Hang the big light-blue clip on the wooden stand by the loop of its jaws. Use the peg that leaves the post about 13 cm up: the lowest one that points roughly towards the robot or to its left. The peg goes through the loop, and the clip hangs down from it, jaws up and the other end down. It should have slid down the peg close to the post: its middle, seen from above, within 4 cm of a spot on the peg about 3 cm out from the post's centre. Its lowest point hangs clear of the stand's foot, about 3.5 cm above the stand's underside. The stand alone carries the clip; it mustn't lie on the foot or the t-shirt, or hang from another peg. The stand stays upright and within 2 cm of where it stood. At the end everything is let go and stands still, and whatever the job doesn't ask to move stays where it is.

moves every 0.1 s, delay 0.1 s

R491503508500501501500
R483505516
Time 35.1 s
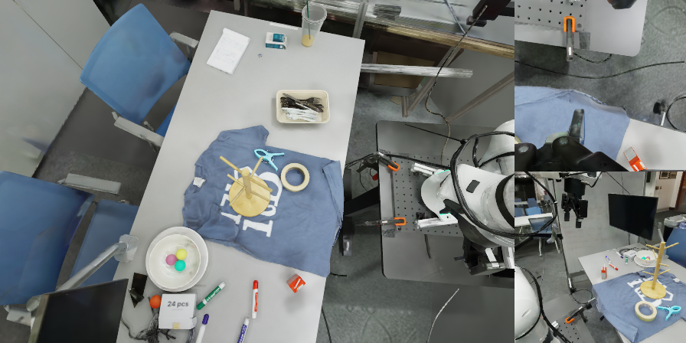C574 R598642257521597489505488401089e697582295

R469514528501503502500
R459522538501503502500
R451535546502503502500
R447544551502503502500
R448553552502503502500
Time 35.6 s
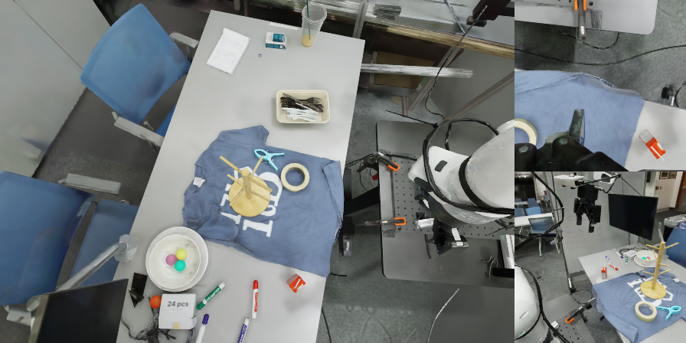C574 R584650268516598489500488401089e691580295

R451557552502503501500
R457561552502502501500
R460562552502502501500
R464564552502502502500
R467565552502502502500
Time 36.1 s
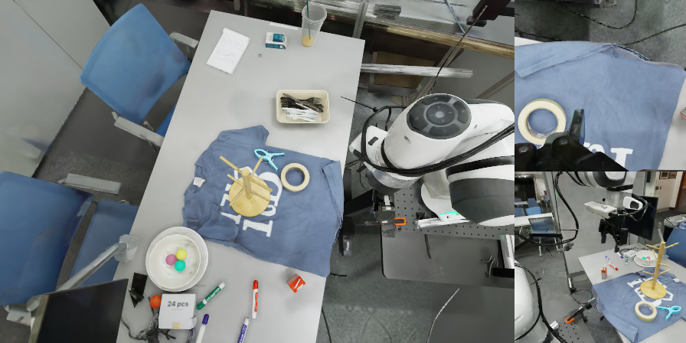C574 R568672287512599489495490401089e676576295

R469566553502503503500
R470566554502503503500
R469566554503504503500
R469566555503504504500
R465565554503505504500
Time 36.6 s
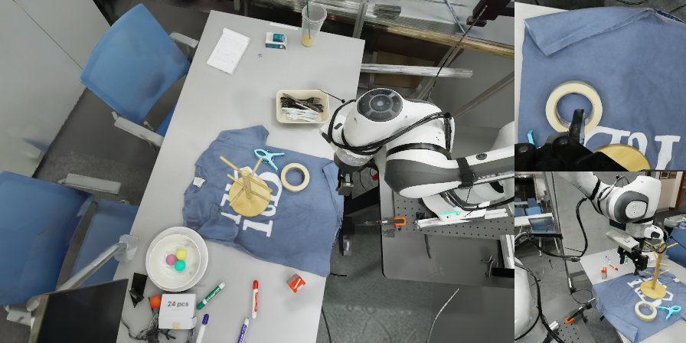C574 R557696305506599490489491401089e658576298

R463565554504506505500
R457562553504507505500
R451560553505508505500
R443557551505508506500
R437556550505509507500
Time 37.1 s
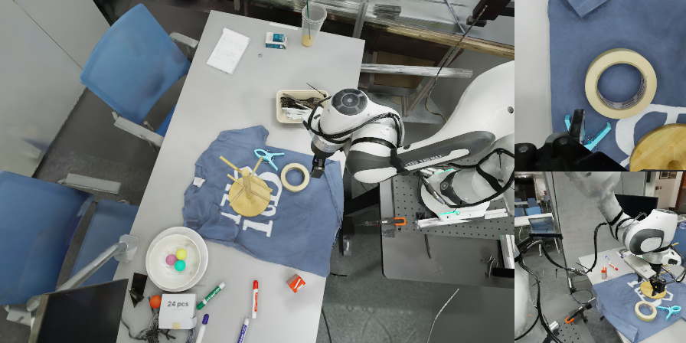C574 R543718323497600495479495402089e636582303

R432554546505511507500
R428552543505513507500
R430547536505513507500
R433543531505512506500
R446536524504510505500
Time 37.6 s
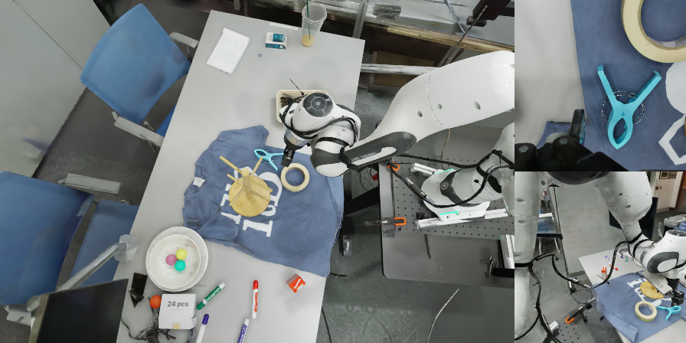C574 R522735337487599503467499406089e615594308

R456529518504508504500
R470519512502506503500
R480510508502504502500
R488504506
R492500505
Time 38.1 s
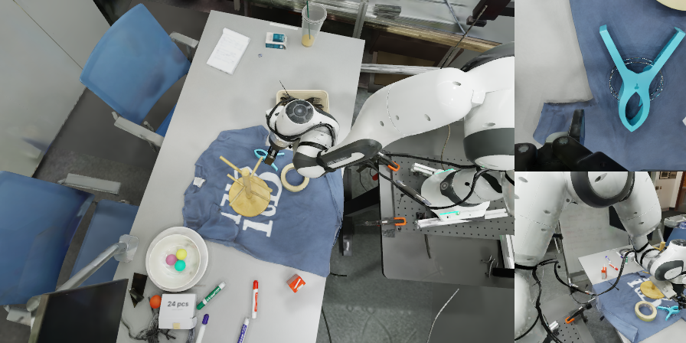C574 R513743341484599507461500408089e605603308

R493499504
R494500504
R495501503
R497502502
R499502500
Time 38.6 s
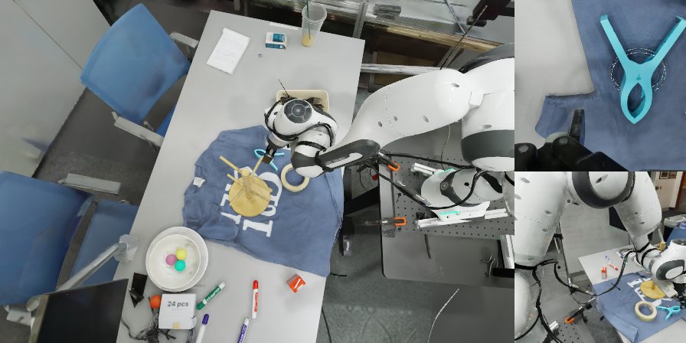C574 R511742342484598508460500408089e604604308

hold
hold
hold
hold
hold
R497506501499500499465
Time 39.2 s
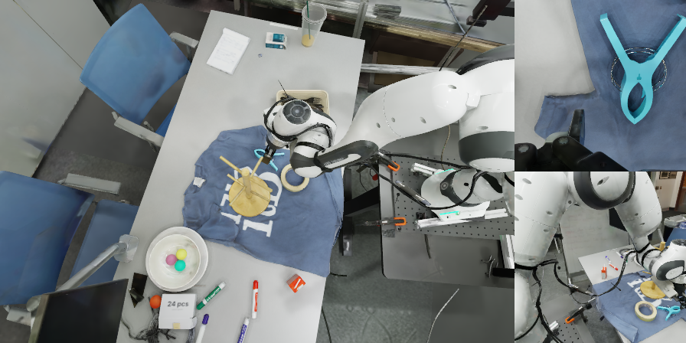C574 R511743342484598508460501408089e603605308

R492514503499501499465
R487524504499501499467
R484534505499502499477
R482540505499501499486
R480542505499500500495
